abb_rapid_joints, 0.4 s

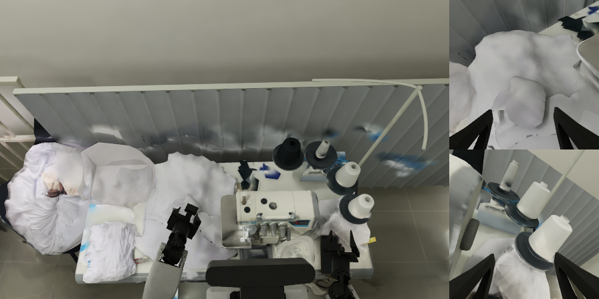R joints 48 -29 -2 127 1 -8 -29, 364 -357 89, 97 -23 -12, -15 -86 48, 67. L joints -21 22 -8 -126 -4 46 7, 465 205 61, 80 -13 -58, -35 -89 -28, 66. Camera 66 53 1250, 49 0 -87, -2 -100 -1
T_ROB_R: MoveAbsJ [47.9,-28.5,-2.5,127.4,0.6,-7.7,-29.0], vmax, fine, tool0;
T_ROB_R: g_MoveTo 66.6;
T_ROB_L: MoveAbsJ [-21.3,22.4,-8.2,-125.9,-3.8,46.2,7.2], vmax, fine, tool0;
T_ROB_L: g_MoveTo 65.6;

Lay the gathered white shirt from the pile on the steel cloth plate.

T_ROB_R: MoveAbsJ [44.8,-23.6,-7.5,124.2,-12.2,-2.0,-25.7], vmax, fine, tool0;
T_ROB_R: g_MoveTo 78.4;
T_ROB_L: MoveAbsJ [-12.8,31.4,-16.2,-123.6,-7.0,54.4,14.1], vmax, fine, tool0;
T_ROB_L: g_MoveTo 56.2;
